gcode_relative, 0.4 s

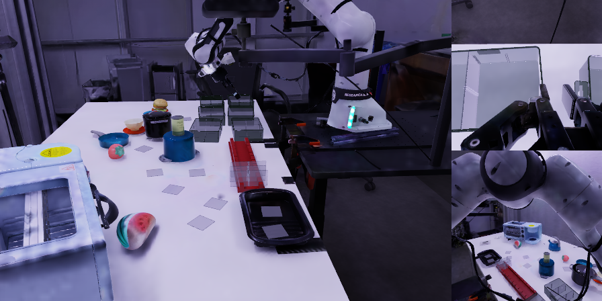R 364 -454 85, -63 -3 -77, -2 100 -2, 22. Camera 500 1313 534, -4 -92 -38, -100 5 0

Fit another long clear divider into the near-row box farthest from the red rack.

G91 G1 X6.2 Y113.4 Z0.2 A0.5 B-2.9 C-0.2 S22.0
